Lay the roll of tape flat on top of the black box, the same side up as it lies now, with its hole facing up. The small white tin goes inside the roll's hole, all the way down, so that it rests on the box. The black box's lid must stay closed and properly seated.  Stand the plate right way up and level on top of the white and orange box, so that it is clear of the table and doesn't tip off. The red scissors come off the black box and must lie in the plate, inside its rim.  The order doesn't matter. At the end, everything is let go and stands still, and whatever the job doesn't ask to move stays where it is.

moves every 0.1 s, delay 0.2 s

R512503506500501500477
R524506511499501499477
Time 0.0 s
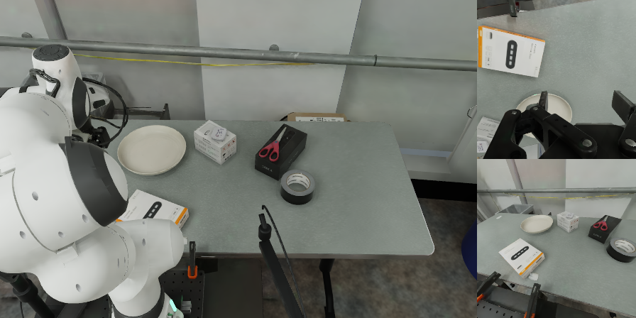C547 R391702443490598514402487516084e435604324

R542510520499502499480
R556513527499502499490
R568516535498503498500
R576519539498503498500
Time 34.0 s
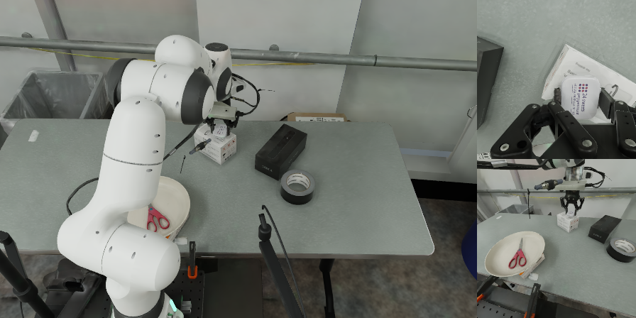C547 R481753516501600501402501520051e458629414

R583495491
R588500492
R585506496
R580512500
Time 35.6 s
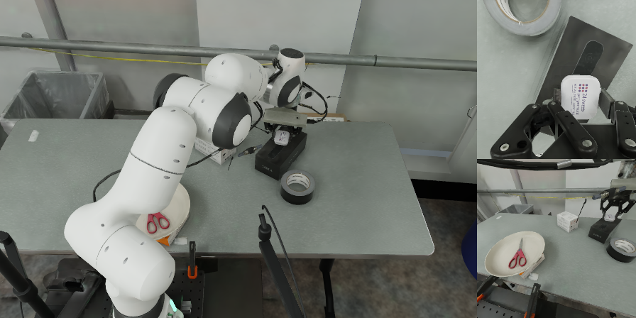C547 R534754507500600500402500520051e477640413

R504502504
R503499502
R502498500
R501497499
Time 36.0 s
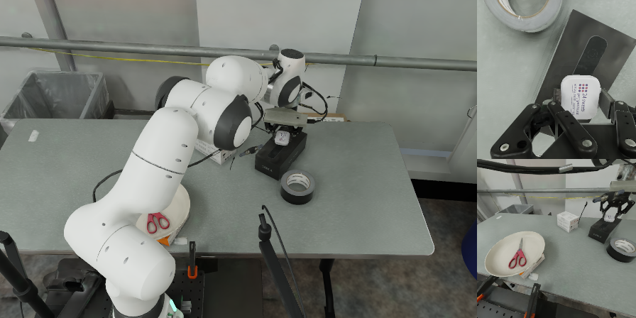C547 R535755509500600500402500520051e477643414

R499498498
R499499498
R498499498
R498499498
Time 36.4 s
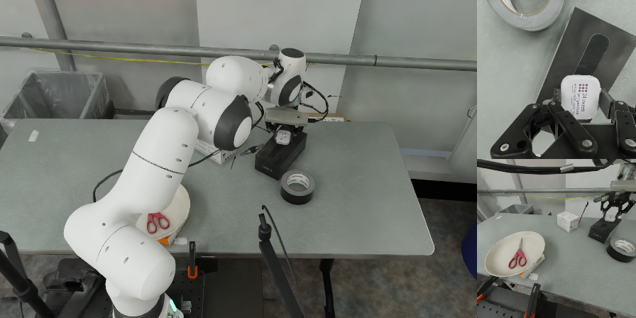C547 R535755509500600500402500520051e478643414

R498499498
R498499498
R498499498
R499507498
R499515497
R499518498
R501520500
R503516503
R504511504
R504507505
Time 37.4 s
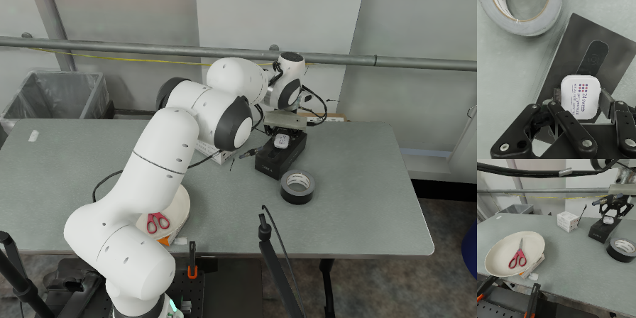C547 R534758507499600498402500520051e478644415

R504504506
R504504506
R504504506
R503504504
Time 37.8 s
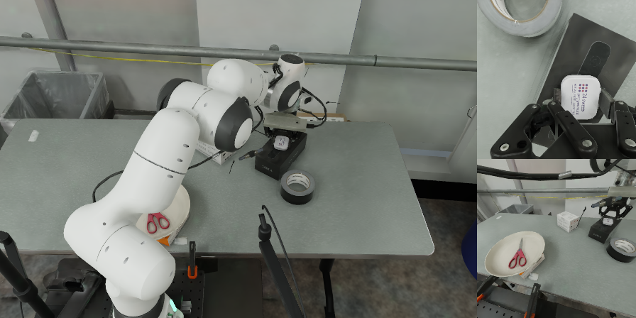C547 R534760507499600498402500520051e478645415

R502504503
R502502501
hold
hold
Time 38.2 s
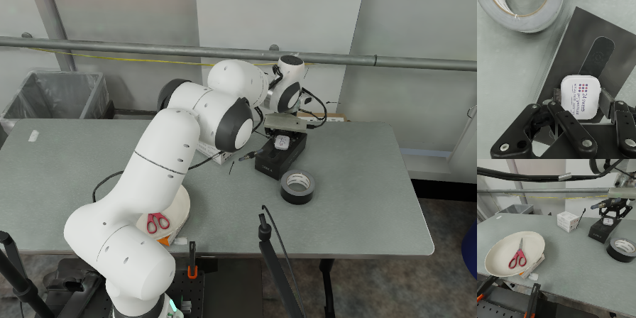C547 R535761508500600500402500520051e478645415

hold
hold
R500499501500500500515
R500499501500500500515
R500498501500500500515
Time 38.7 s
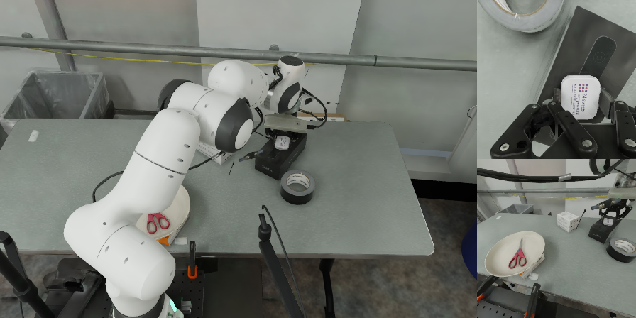C547 R535761508500600500402500520051e478645415

R500498500500500500510
R500486500
R499475498
R499468480499498500500
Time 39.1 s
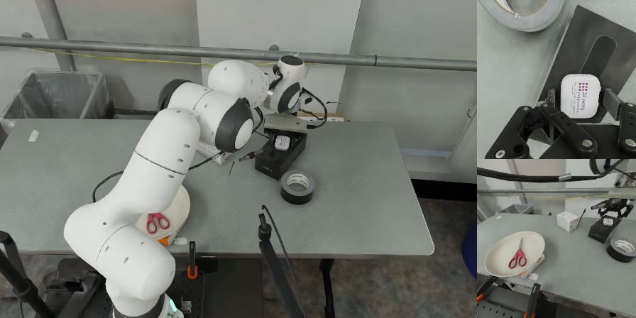C547 R535761509500600500402500520066e478645415

R497466460498496500500
R494473434498493501500
R492481415498491501500
R491491409499490501500
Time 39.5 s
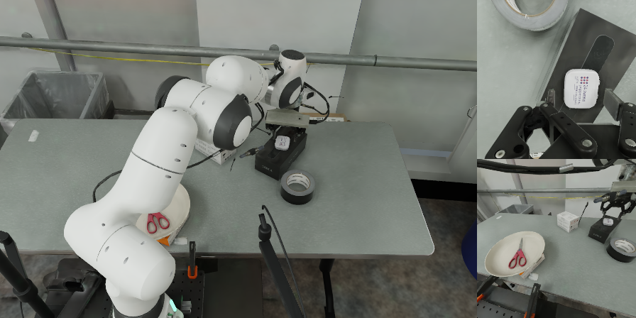C547 R537754507502600501402502519066e477640412

R488498409499490501500
R485507421499491501500
R483513435500492501500
R483516455500494501500
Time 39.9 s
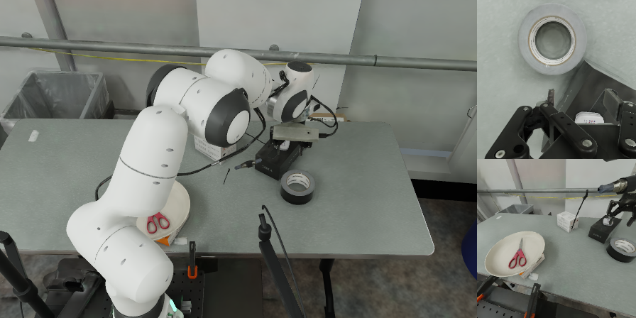C547 R539752485501600500401502511066e476628403

R485518470500495501500
R487511483500496501500
R490505490501497500500
R493500494
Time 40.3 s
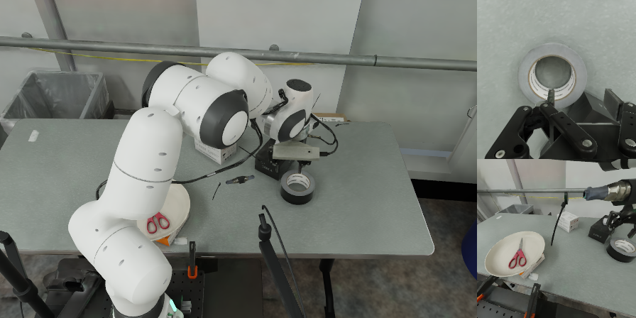C547 R537758472501600499400501507066e476623398

R494498495
R494497495
R494497495
R494497495
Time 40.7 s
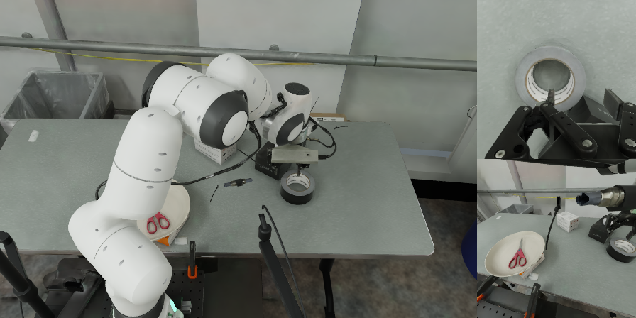C547 R536759472501600499400501506066e476623398

R495497496
R497498498
R498499499
hold
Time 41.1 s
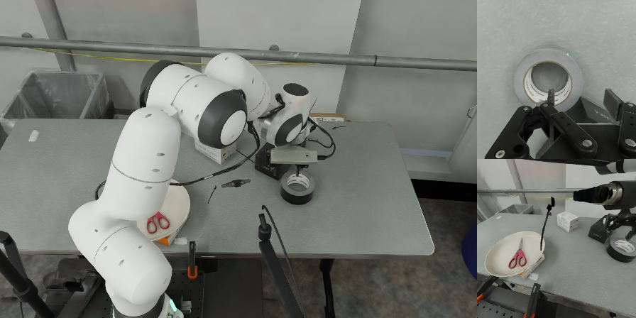C547 R535759470501600499400501505066e475622397

hold
hold
R501501501
R501501501
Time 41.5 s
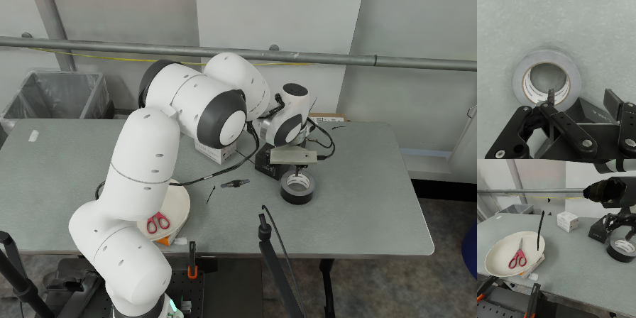C547 R535758470501600500400501505066e475622396

R501501501
R501501501
R501501501
R501501501
R501509501500500500482
R501517501500500500482
R501527501500500500484
R501534501499500501494
R501535500
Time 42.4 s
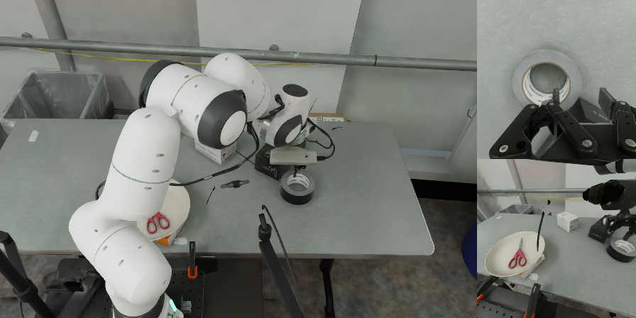C547 R535759470501600500400501505051e476622397

R503533501
R505526503
R506520504
R506513504
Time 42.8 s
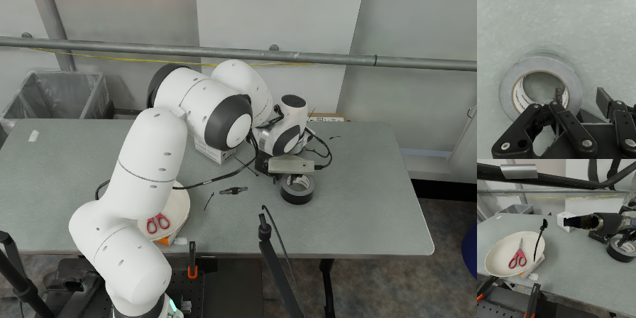C547 R533768469500600499400500505048e478626399

R506508504
R506505504
R506504503
R505504503
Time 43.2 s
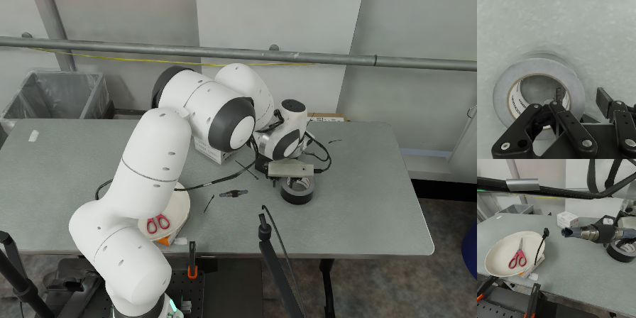C547 R534772469500600500400500505048e479628401

R505504502
R504504502
R504503501
R503502500
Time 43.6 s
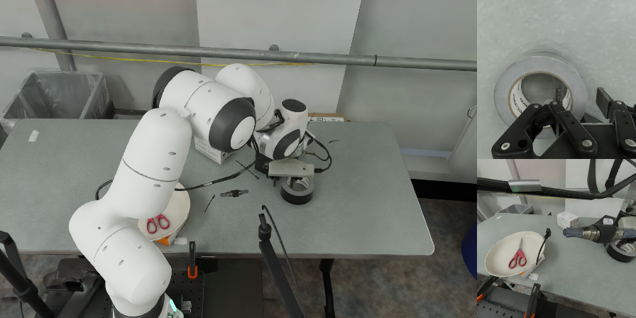C547 R534772470500600500400500505048e480629401

R502501499
hold
hold
R499498499
